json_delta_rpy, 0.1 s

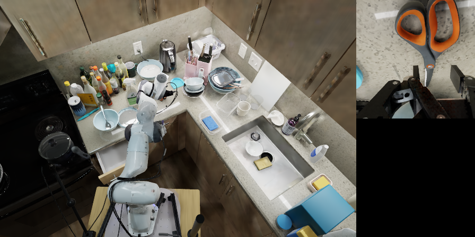R 899 -50 193, 45 15 -88, -37 93 -2, 48. Camera -315 -212 1604, 55 0 -83, 1 -100 1

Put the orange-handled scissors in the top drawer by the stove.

{"arm": {"position": {"x": -0.4, "y": -0.3, "z": -3.5}}}
